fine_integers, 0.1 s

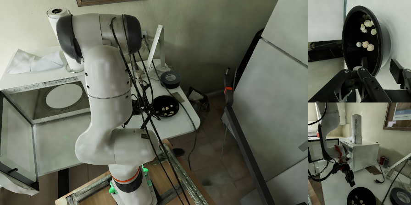R 317 -277 77, -16 -85 -51, 8 50 -86, 41. Camera -275 27 862, 58 -34 -74, -51 -86 0
31677,-27723,7701,-2298,-26367,15052,4138

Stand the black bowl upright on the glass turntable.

31345,-28845,6141,-2386,-26457,14757,4086
